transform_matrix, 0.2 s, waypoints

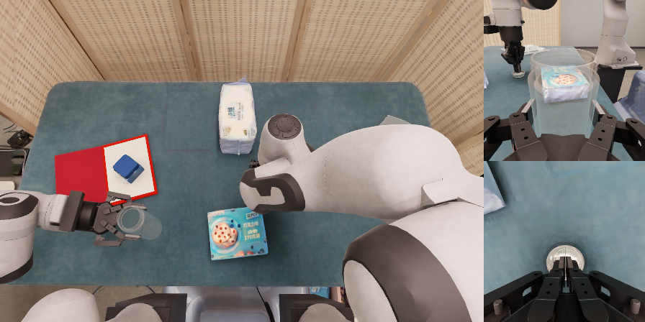R 432 -114 35, 0 0 -100, -26 -97 0, 2. L 275 241 124, -8 -96 -26, -100 8 0, 64. Camera 157 -23 868, 36 -1 -93, 0 -100 1
right matrix: 0.966 -0.257 0.000 0.432 -0.257 -0.966 0.004 -0.114 -0.001 -0.004 -1.000 0.035; gripper: 0.002
left matrix: -0.025 -0.997 -0.079 0.275 -0.257 0.083 -0.963 0.241 0.966 -0.004 -0.258 0.124; gripper: 0.064

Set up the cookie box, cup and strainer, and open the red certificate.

right matrix: 0.966 -0.258 -0.001 0.432 -0.258 -0.966 0.005 -0.114 -0.002 -0.005 -1.000 0.066; gripper: 0.000
left matrix: -0.018 -0.997 -0.072 0.275 -0.260 0.075 -0.963 0.241 0.966 0.001 -0.260 0.154; gripper: 0.024
